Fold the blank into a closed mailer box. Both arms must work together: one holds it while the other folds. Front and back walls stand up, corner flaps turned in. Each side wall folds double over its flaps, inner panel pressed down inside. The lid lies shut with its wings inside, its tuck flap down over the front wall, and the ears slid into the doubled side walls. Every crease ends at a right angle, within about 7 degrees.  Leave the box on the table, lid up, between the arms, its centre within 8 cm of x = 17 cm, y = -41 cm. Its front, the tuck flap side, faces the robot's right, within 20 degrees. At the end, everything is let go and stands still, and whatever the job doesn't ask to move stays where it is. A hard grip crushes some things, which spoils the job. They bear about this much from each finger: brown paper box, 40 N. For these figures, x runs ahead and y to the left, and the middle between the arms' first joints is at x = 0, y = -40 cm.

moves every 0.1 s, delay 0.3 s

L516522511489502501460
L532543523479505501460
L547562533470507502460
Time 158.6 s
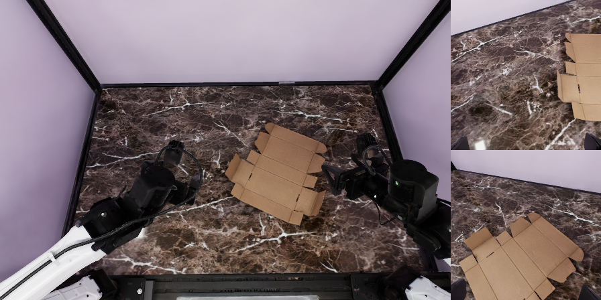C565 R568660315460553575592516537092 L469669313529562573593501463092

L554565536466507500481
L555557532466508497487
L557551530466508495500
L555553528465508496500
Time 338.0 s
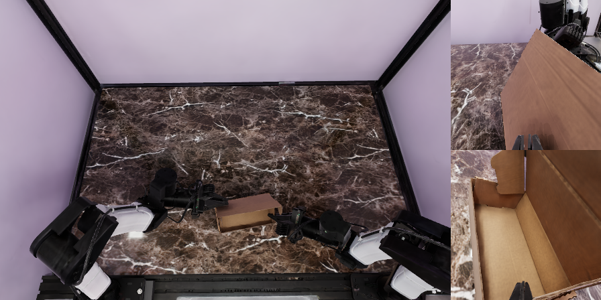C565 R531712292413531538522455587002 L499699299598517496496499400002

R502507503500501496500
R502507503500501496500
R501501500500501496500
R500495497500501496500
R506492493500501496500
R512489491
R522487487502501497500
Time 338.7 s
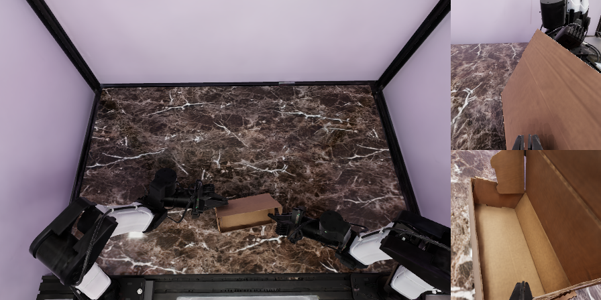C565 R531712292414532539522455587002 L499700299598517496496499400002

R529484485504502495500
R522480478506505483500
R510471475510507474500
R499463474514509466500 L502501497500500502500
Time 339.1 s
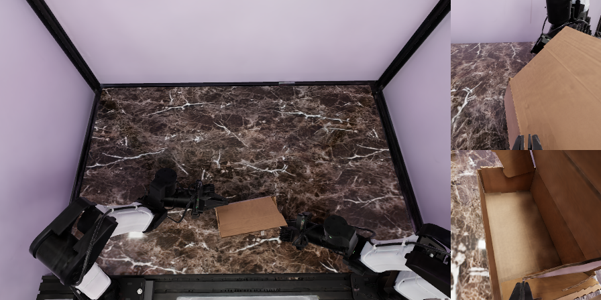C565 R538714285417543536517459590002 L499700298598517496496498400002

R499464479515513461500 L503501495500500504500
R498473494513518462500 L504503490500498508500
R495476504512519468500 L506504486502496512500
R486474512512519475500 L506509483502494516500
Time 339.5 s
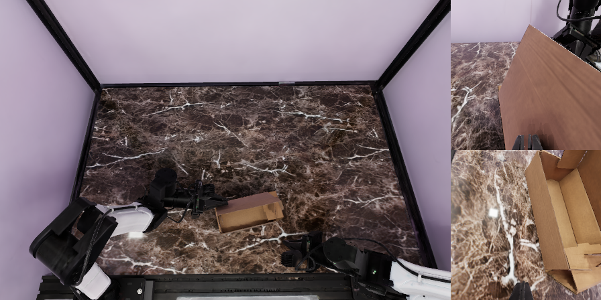C565 R540710269434566536499451587002 L499700298598519495496497400002

R476467511511517482500 L504516482502492518500
R464460505510514487500 L502524484500490521500
R460462502509512488500 L500531486499489523500
R467467504507510496500 L499532489499489524500
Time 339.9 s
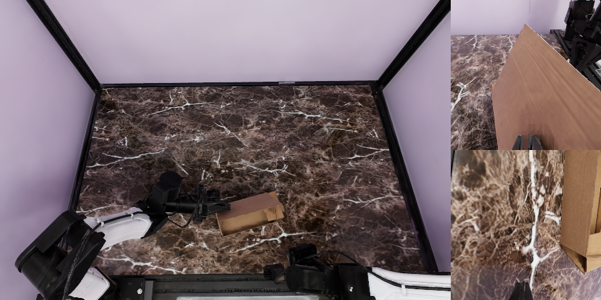C565 R542712266477585548482448584002 L501699293596528498499498400002

R476472506506508504500 L498532492499489523500
R482475508505506511500 L497528496500490522500
R477475509504504515500 L498523500500490520500
R469476508504503519500 L500516503501490517500
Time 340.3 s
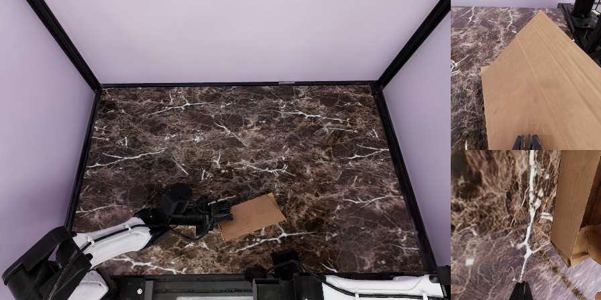C565 R537709264500585553476448582002 L501706287588547504507496400002

R466476507504502520500 L503510506501490514500
R466477506503502520500 L504507507501492509500
R468480505502501518500 L504505507501494506500
R475486504501501515500 L505505507501496504500
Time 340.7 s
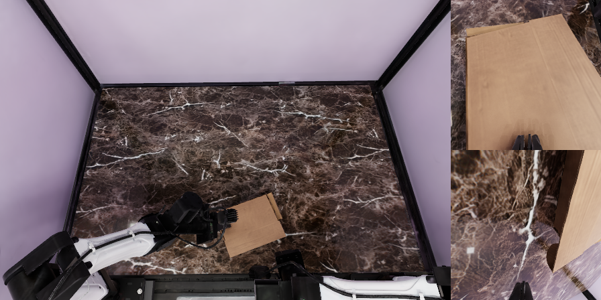C565 R539708265504584555476448582002 L500714284577563509513497401002

R483494502501500510500 L506505506501497503500
R489500501500500506500 L506504505501498502500
R493502500 L506504505
R498503500 L506504505
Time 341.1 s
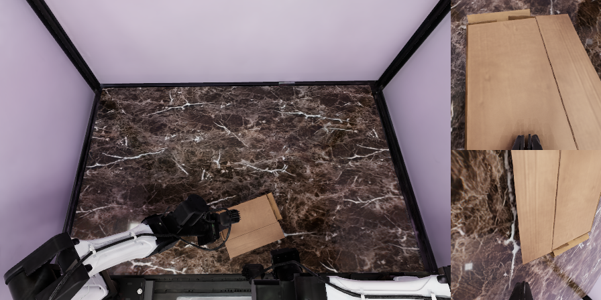C565 R533702266493582557484443581002 L499715285574566512517499401002

R500503499 L506504505
R502503499 L506504505
R503504499 L506504505
R503504500 L505504504
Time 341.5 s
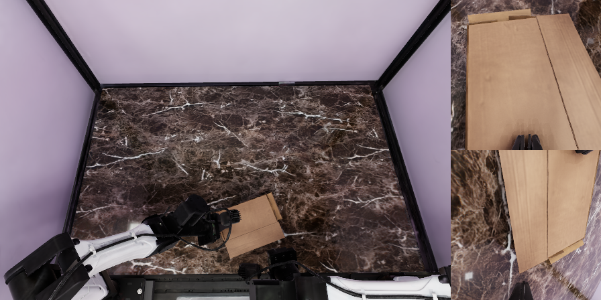C565 R530702266490582557486442581002 L499715285574566512517499401002

R503503499 L502504502
R503503499 L499504500
R503503499 L498504499
R503503499 L498504499
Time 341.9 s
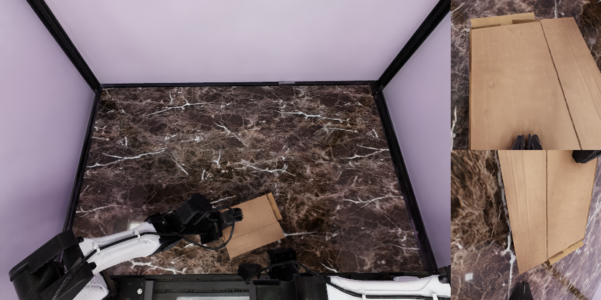C565 R530702266489582557486442581002 L501715286574566513518500402002

R503503500 L498504498
R502502499 L498504498
R502502499 L498504498
R501501499 L498503498
R501501500 L498503498
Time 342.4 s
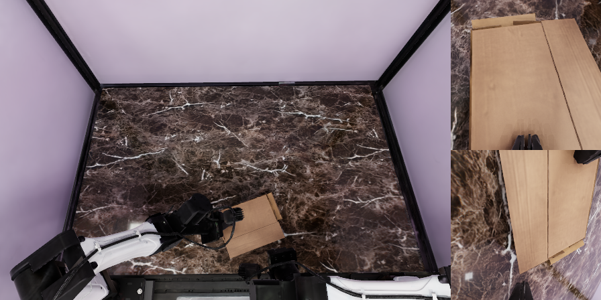C565 R531702266490582557486442581002 L502715286574566513518500402002

R501501500 L498503498
R501501499 L498503499
R501501499 L498503499
L498503499
L498503498
L498503498
L498503499
R489506498503496500540 L498490499
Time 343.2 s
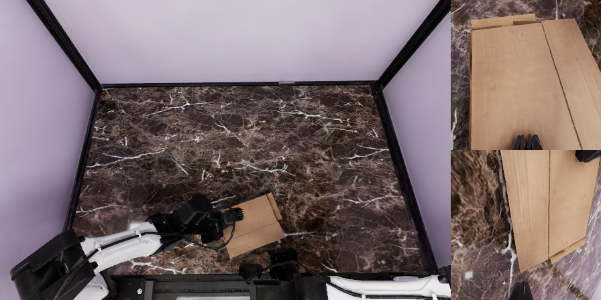C565 R531702266491582557486443581002 L502715286574566513518500402002

R479511497507492501540 L498477499
R469515496510488502534 L493475494500503495500
R462515496513486505510 L489473489501506489500
R466513506514489506506 L487472486503509481500
R472512516515493508500 L489470485504511476500
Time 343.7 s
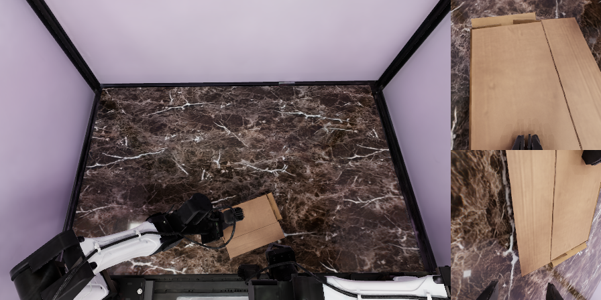C565 R529706265490581557481442579044 L500715285571569512518498402002

R480506517512497507500 L494472489506513474500
R485500513509499507500 L498475489507514473500
R487494510507500506500 L500478489508515473500
R490492508506501505500 L500479489508515473500
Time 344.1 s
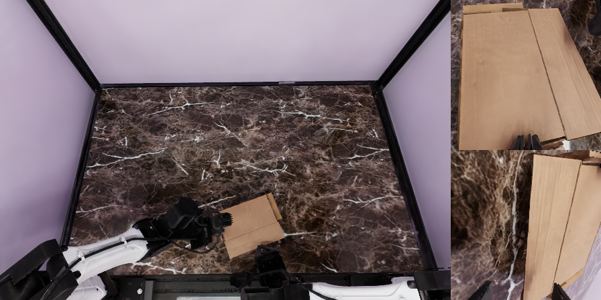C565 R523713265482576563474435571049 L493715280578562508515494401002

R493494507505501504500 L505477494509512477500
R495494507505501503500 L506476495508510483500
R495495506504501503500 L507476497508508487500
R497497504503501502500 L507477498508506490500
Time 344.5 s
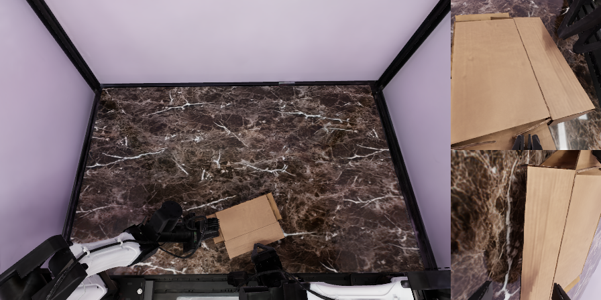C565 R521712266480574564475432569049 L491716278588548502507492401002

R499499502 L507477500508506490500
L507477501508505490500
L506478502508504491500
L505481503507503492500
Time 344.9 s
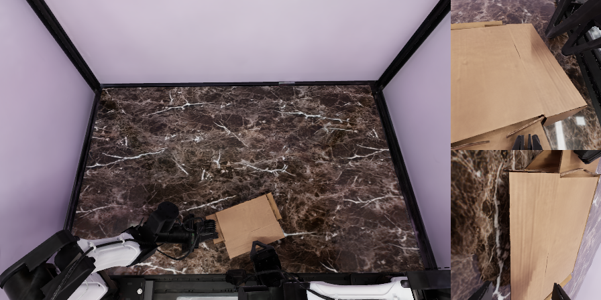C565 R520711268478571567478429567049 L491715276589545500504492400002

L503486503505502495500
L502490503503500497500
L501495503
L500498503
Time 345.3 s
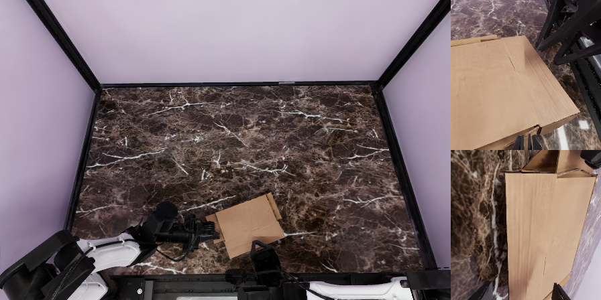C565 R520711268478570568478429567049 L493711276592539497498497400002

L500501502
L500502502
L500502502
L500502502
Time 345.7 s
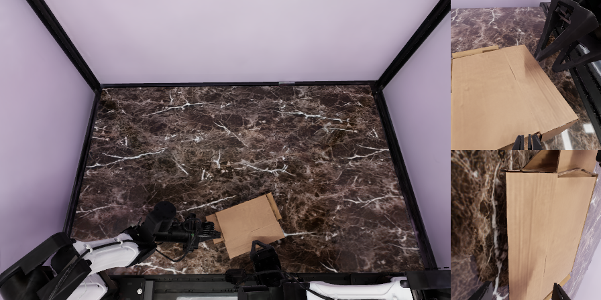C565 R520711268478570568478429567049 L493710276593537498498499400002

L500502502
L500502502
L500502502
L500501502
L500501501
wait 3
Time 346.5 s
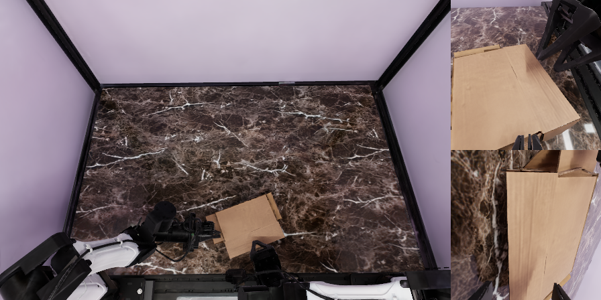C565 R520711268478570568478429567049 L493710277593538499499499400002

hold
hold
L501496501493495501500
L500493501486490502500
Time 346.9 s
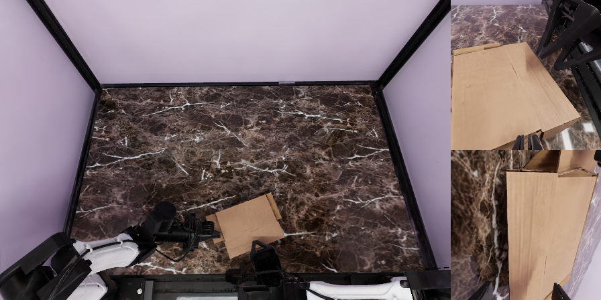C565 R520711268478570568478429567049 L493710277592538499499498400002

L500490501480486503500
L501489501477484504500
L501492499475483505500
L500495499473482506500
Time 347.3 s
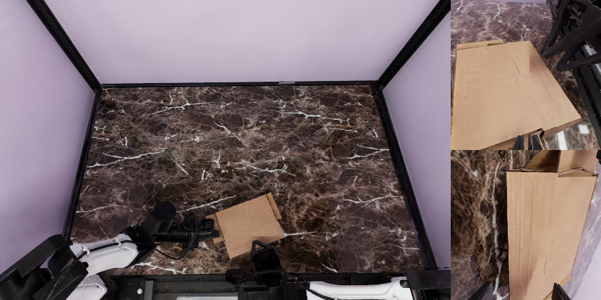C565 R520711268478570568478429567049 L492709277592539502507490401002

R498502504 L499500499468479507500
R497504508 L498503499464476508500
R496506511 L498506499460474509500
R494507513 L497507499458472509500
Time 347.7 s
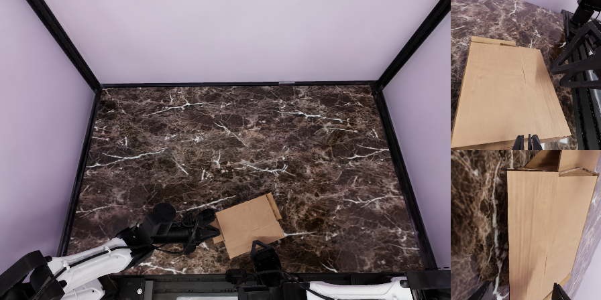C565 R520711268479571568477429567050 L492705278590543508523468408002

R492508512 L497507499458471509500
R490508510499497502500 L497507498458471509500
R489508509499497502500 L497506498458471510500
R489508508500497502500 L497506498458471510500
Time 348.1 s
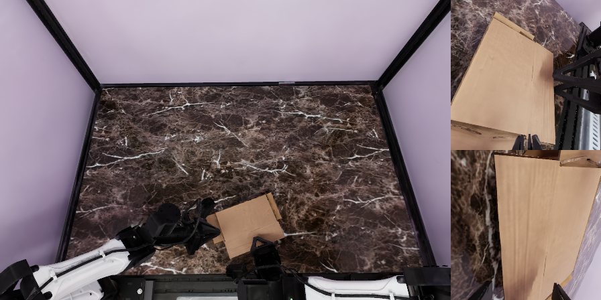C565 R521713271481571568477430567050 L493705278584553512547441434002

R489505505500498502500 L496506497458471510500
R491503503500498503500 L495509495457471510500
R492500501500498503500 L495516493463476510500
R492499501500499503500 L495521493470481509500
